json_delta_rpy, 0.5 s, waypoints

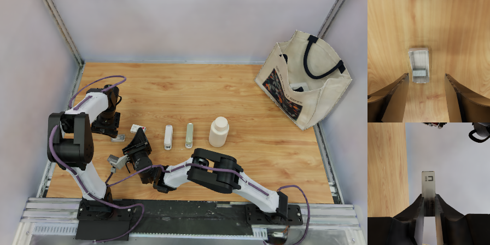R 276 199 116, 89 46 -2, 1 2 100, 15. L 314 322 55, 1 32 -95, 100 3 2, 47. Camera -174 10 970, 50 2 -86, 2 -100 -1

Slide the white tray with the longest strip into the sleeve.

{"right": {"grip": 0.13}, "left": {"position": {"x": -10.3, "y": 4.0, "z": -7.8}, "rotation": {"roll": 0.5, "pitch": 1.7, "yaw": 1.3}, "grip": 0.51}}
